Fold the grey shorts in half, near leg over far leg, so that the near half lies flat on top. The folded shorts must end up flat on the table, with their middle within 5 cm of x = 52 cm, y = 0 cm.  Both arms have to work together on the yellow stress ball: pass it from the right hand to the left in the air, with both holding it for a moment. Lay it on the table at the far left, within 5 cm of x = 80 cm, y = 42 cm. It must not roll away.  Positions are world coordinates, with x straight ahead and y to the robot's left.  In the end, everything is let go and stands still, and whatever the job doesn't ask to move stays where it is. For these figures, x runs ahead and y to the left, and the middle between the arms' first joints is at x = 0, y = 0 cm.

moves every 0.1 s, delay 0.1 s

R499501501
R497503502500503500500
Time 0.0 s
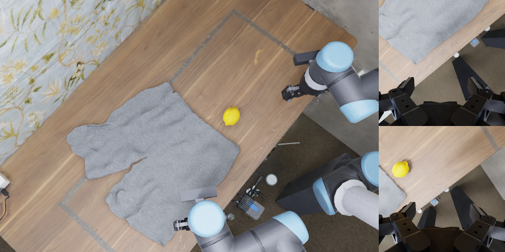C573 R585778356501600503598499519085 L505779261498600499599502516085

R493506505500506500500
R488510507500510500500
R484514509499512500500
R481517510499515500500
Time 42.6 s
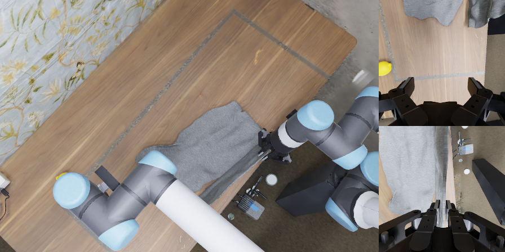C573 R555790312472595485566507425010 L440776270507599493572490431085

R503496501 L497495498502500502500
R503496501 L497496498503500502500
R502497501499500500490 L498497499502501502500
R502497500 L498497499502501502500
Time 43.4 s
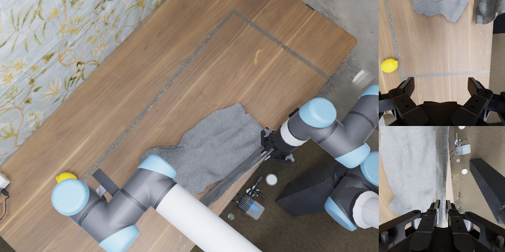C573 R557789312473595484565505425010 L438774269503600497572495431085

R502497501 L499497498
R502497500 L499497499
R502498500499500500490 L499498499501500501500
R502498500 L498498499
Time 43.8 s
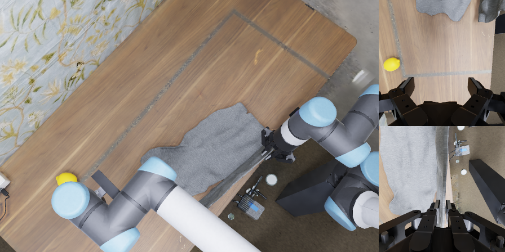C573 R558788312474595483566505425010 L437773268502600498572497431085

R502498500 L498498499502500502500
R501497501 L498497499
R501497501 L500498499
R501498501
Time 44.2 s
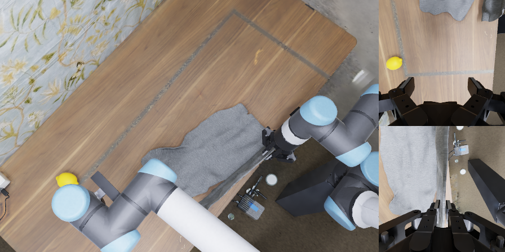C573 R558788312474595483566504425010 L436773268500600500572500431085

R500499500
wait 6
R499499501499500499490
R495497505497500497490
R488495512495500495490
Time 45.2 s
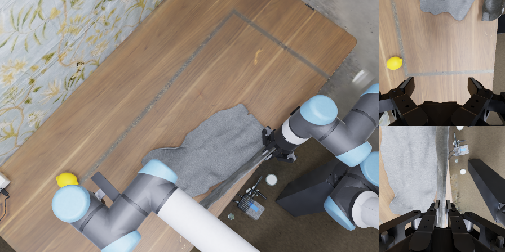C573 R558787313475595482566503425010 L436772268500600500572500431085

R481494519492500492490
R474496526490500490490
R469498532488500488490
R464503538486499487490
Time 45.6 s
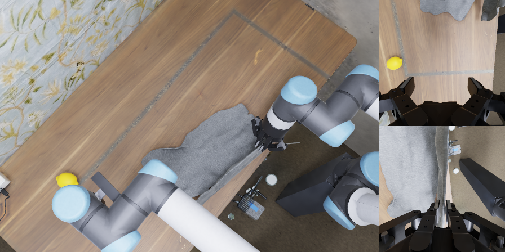C573 R551785320484595472565489425010 L436772268500600500572500431085

R461508543485499486490
R458516546484500485490
R458524547483500484490
R459532548482500484490
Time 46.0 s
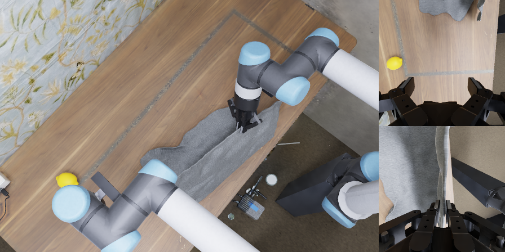C573 R536788335501589455561464430010 L436772268500600500572500431085

R462539547482500485490
R466544544483501486491
R470547539484501487491
R475548534486501489491
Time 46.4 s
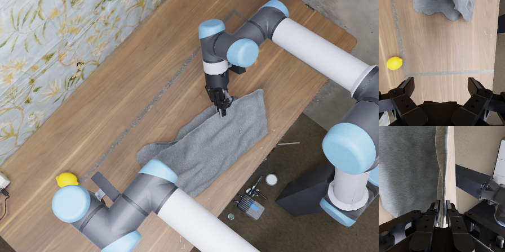C573 R523802351516576437552439440009 L436772268500600500572500431085

R480546528487501490491
R485540522489501492491
R490532515491501493491
R495521509495500496491
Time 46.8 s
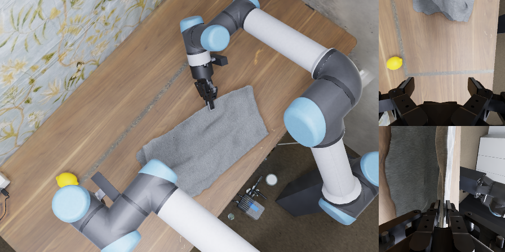C573 R515817361524563426543425450009 L436772268500600500572500431085

R499511504498500498491
R500504502
R501503501
R501502500
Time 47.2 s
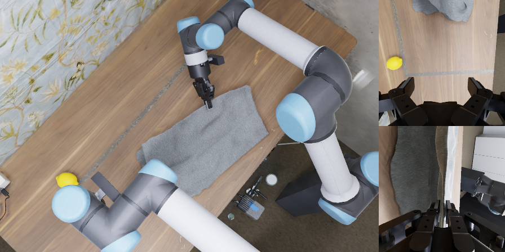C573 R514820362525560424542423452009 L436772268500600500572500431085

R501503500
R501502500
R501502500
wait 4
R498506502500500500525
R496511505500500500525
